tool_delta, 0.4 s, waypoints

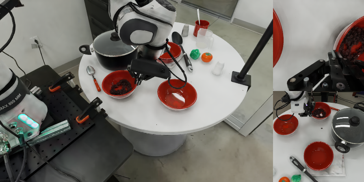R -14 516 499, -28 96 1, -96 -28 6, 5. Camera 576, -3 75 66, 100 3 0

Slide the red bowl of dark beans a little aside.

R505501494500499499495
